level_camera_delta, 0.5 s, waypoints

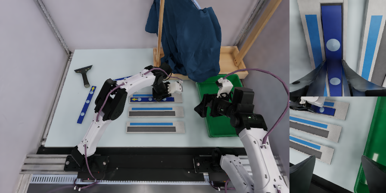R 262 687 350, -40 60 70, 92 29 27, 88. L 70 831 483, 37 93 0, 0 0 -100, 26. Camera 858, -2 86 51, 100 2 0

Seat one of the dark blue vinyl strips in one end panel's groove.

R500500500500500500501 L501500502500500500511
